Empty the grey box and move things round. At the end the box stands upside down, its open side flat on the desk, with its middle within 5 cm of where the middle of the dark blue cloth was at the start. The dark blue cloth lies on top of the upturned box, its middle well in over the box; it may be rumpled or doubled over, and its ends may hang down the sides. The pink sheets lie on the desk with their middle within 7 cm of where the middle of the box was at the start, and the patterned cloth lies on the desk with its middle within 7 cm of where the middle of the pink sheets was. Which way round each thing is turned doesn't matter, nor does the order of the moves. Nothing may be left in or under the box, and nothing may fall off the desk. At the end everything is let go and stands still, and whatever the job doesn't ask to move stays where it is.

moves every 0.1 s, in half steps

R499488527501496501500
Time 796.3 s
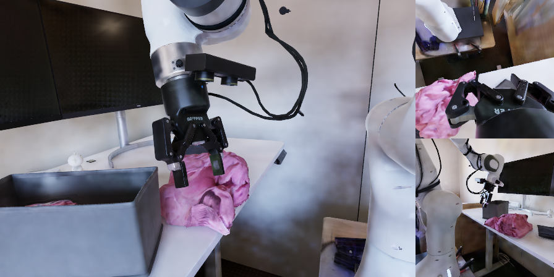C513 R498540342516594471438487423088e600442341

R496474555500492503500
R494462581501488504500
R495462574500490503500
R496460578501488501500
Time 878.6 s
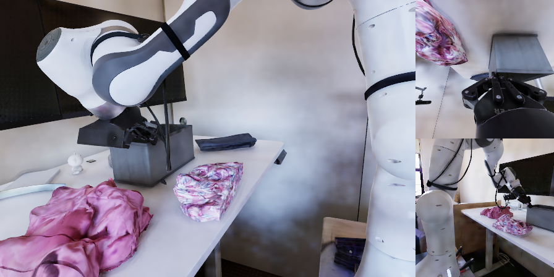C513 R461538420531566568409500541003e552450364

R493506499
R494506500
R494506500
R496506499
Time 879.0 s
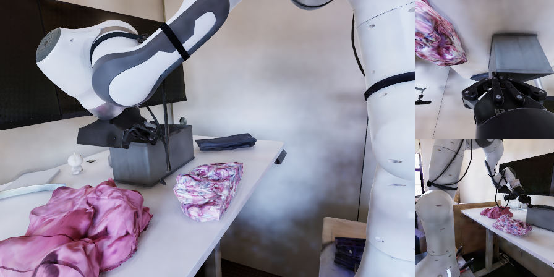C513 R460538420531566568409500541003e551450364

R496506499
R497506497
R499506499
R499506499
R499506499
R499506499
R499506499
R499506499
R499506499
R503460500493504501496
R507414501487506504496
R517376506476514510496
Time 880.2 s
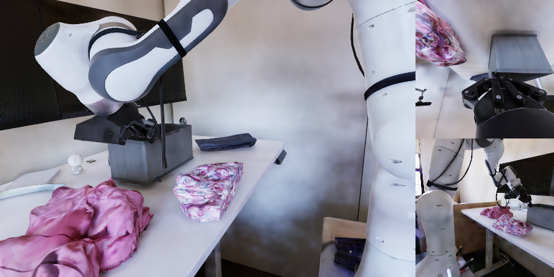C513 R459537420530568567409498542003e551450364

R531346508466518514496
R548336511461522517496
R557338508458522517496
R559356502456522519496
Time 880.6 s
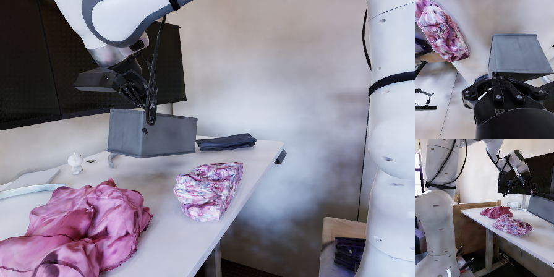C513 R460518424528581551415496552003e557447362

R558372498455522520496
R555386495456522522496
R552392495456520524496
R549400493458520526496
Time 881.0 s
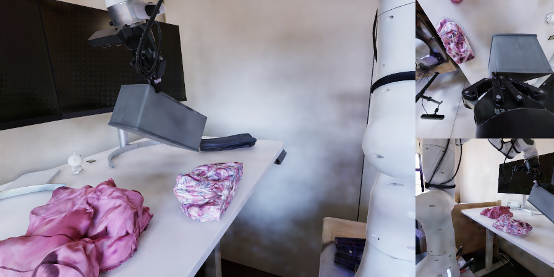C513 R465503427521593531423497563003e562445362

R548402491458520529496
R549410490459520530496
R548414488459518530496
R549422487462518533496
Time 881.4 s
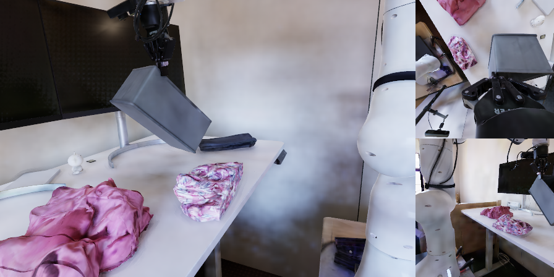C513 R470491430505600508434497575003e567444362

R548426485464518534496
R547434484465516536496
R545440483466516537496
R547450481468516538496
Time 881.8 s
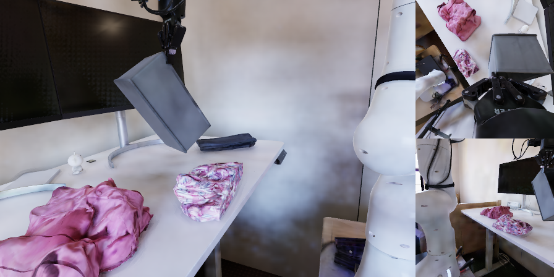C513 R474483433487599492443499582003e571443362

R547460481469518540496
R547472481473518541496
R542480483476520544496
R541488481479520547496
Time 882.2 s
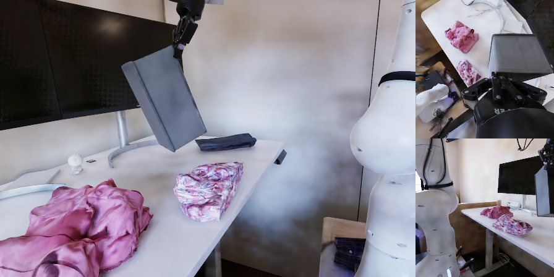C513 R479480435466592480453502588003e576442358

R541494481481522548496
R541502481482522550496
R541508481485522550496
R539516480486522551496
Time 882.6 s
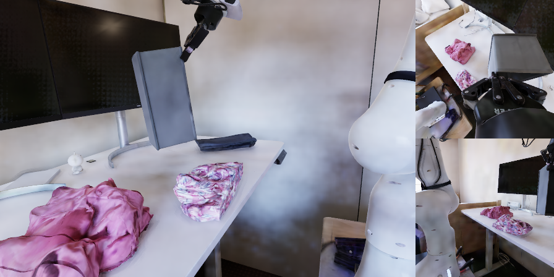C513 R483482438444580477464502593003e582441352

R539520480486524551496
R539528480489524551496
R539532480491524552496
R539538483493524552496
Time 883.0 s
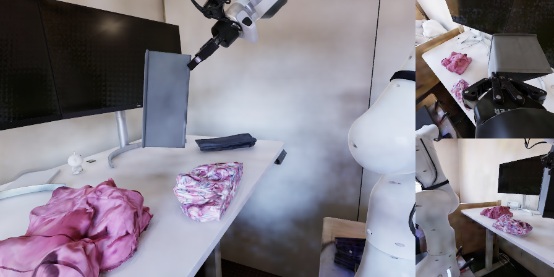C513 R488488441425562479476503597003e587441345

R539542483495526554496
R538546484498526554496
R538550484498526554496
R537556486500526554496
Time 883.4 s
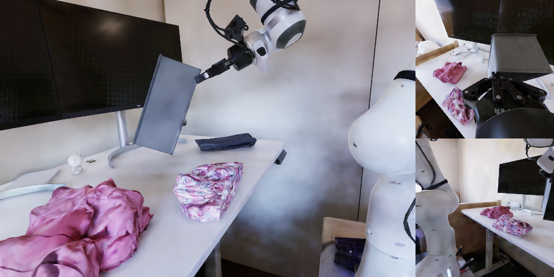C513 R493498443410541488488503599003e591441342

R537560488502526552497
R532564490503524551497
R530564490506524548497
R521552493507520541497
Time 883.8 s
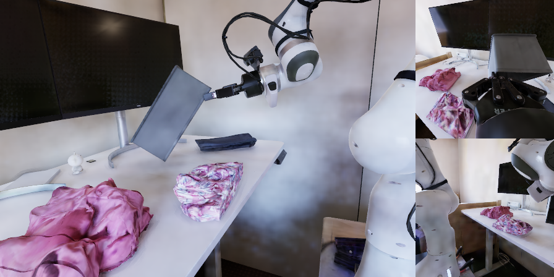C513 R498512444402520500501503600003e592441344

R515552493507514535497
R510546493506510531497
R506536494506506528497
R501528496506504523497
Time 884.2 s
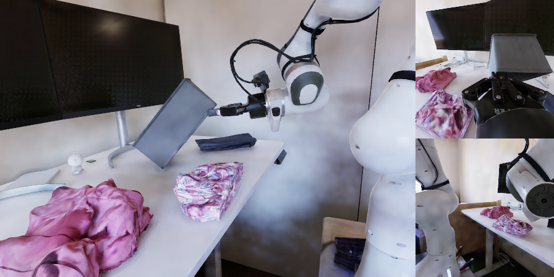C513 R500523444401510506506502600003e590441350

R499522496506502517497
R496518493506502511496
R494512492504502510496
R493508490503500508496
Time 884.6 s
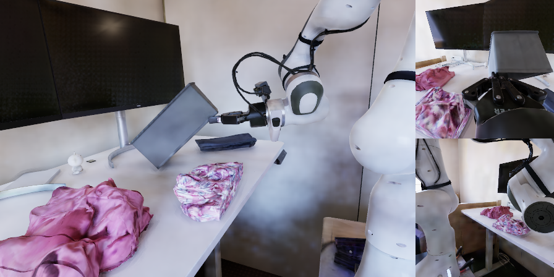C513 R500528445401507507507502600003e587441356

R494506489503500508496
R496504490504500507496
R496502490506500508496
R496502490504500510496
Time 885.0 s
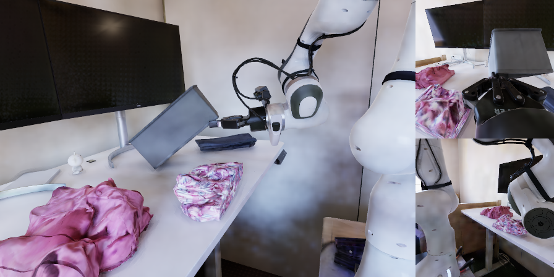C513 R501531445401508507507502600003e586441358

R494500492504500510496
R494494492503500508496
R494488492503500508496
R493482493504500507496
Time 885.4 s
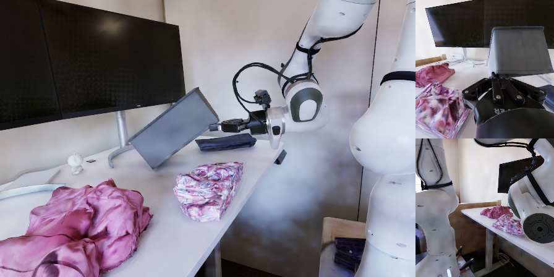C513 R501534444400508506507502600003e585441361

R493478493506500508496
R493476493506500508496
R493476493506502508496
R494476494503502508496
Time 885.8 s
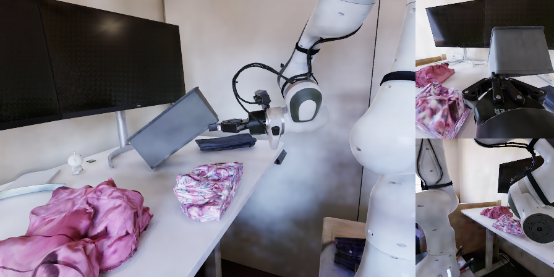C513 R500534444400507506506501600003e585441361

R497478494503502508496
R500482494
R503488494
R504492496
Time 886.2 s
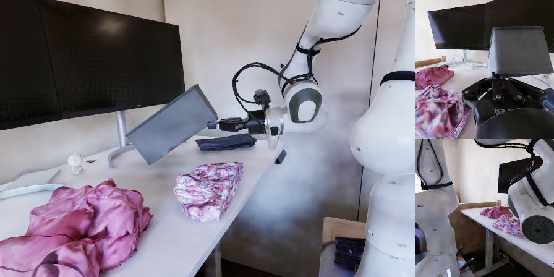C513 R499532444400504507507501600003e585441361

R504492496
R504492499
R504494499
R503498500
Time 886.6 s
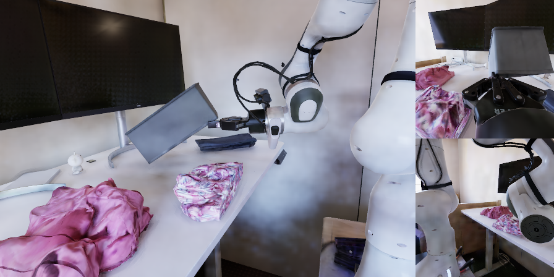C513 R500531443400503507507500600003e586441360

hold
hold
hold
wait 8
R504522504
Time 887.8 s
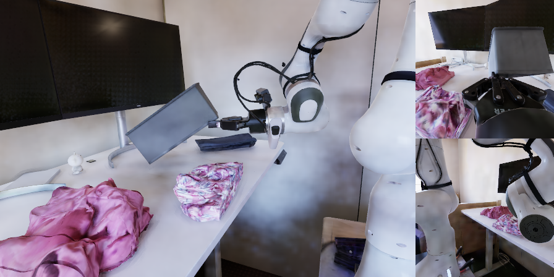C513 R500531443400503507507500600003e586441359

R507542504
R507542504499500499523
R504534501500498500523
R501518501503498500521
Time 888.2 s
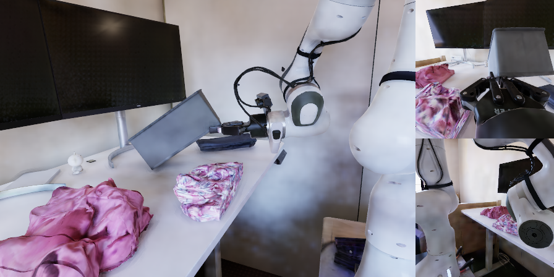C513 R501535443400504508508502600019e585442362

R500508503504498501512
R500504503
R500504503
R500504503
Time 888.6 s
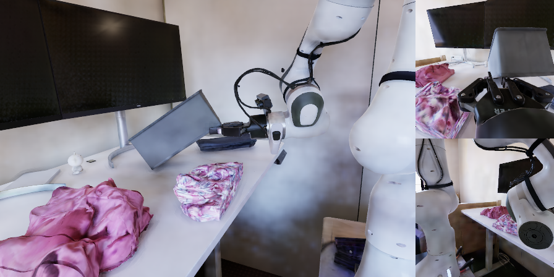C513 R501535443400504507507501600026e584442363

R501504504
R501504504
R501502504
hold
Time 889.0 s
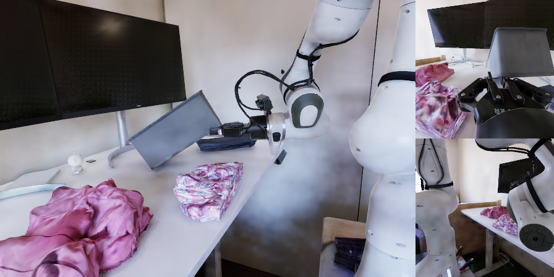C513 R501536444400503507507500600026e584442364

hold
R517514494498498484500
R535530493497498469500
R551554491495500456500
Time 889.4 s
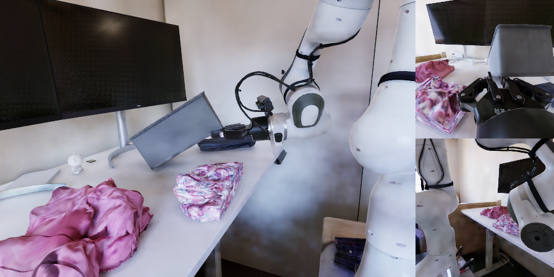C513 R502538444400507506506500600026e584442364

R558562492494502452500
R545540494495502465500
R542548491497502466500
R542562488497504466500
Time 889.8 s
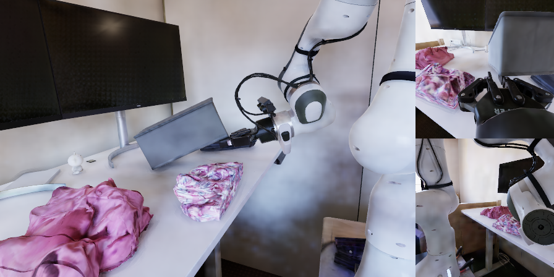C513 R509548444404527506506499600026e585441361

R535554487497504472500
R534558486496502473500
R535564484494502472500
R542566486494502472500
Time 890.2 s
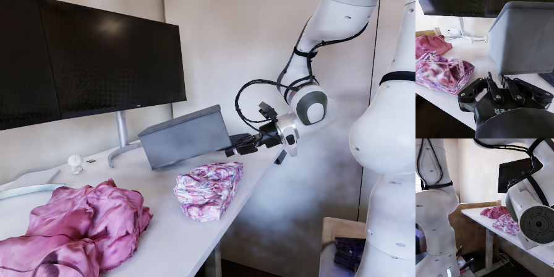C513 R514556444408538506506499600026e585442362

R549564487494502475500
R555544487496502482500
R562528488497502486500
R568506491499502490500
